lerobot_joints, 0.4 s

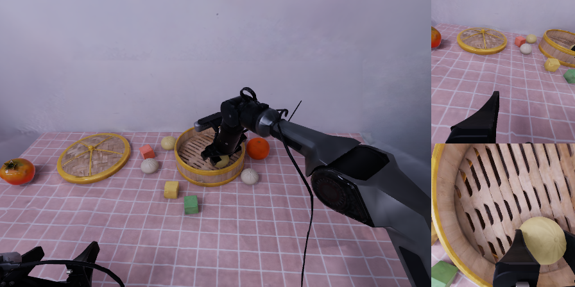R joints 34 141 -125 0 62 -1, 469 6 46, 24 17 -96, 55 -83 0, 44. L joints -1 0 1 -3 28 -6, 169 289 123, 90 -4 -42, 1 -99 12, 100. Camera 13 26 522, 74 -1 -67, -1 -100 0
{"right_j1.pos": 33.9, "right_j2.pos": 140.7, "right_j3.pos": -124.6, "right_j4.pos": 0.4, "right_j5.pos": 61.9, "right_j6.pos": -0.7, "right_grip.pos": 44, "left_j1.pos": -1.3, "left_j2.pos": -0.2, "left_j3.pos": 0.8, "left_j4.pos": -2.5, "left_j5.pos": 27.8, "left_j6.pos": -6.5, "left_grip.pos": 100}

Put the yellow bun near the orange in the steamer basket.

{"right_j1.pos": 33.8, "right_j2.pos": 140.3, "right_j3.pos": -124.3, "right_j4.pos": -0.2, "right_j5.pos": 61.2, "right_j6.pos": -0.4, "right_grip.pos": 0, "left_j1.pos": -1.3, "left_j2.pos": -0.2, "left_j3.pos": 0.8, "left_j4.pos": -2.5, "left_j5.pos": 27.8, "left_j6.pos": -6.5, "left_grip.pos": 100}
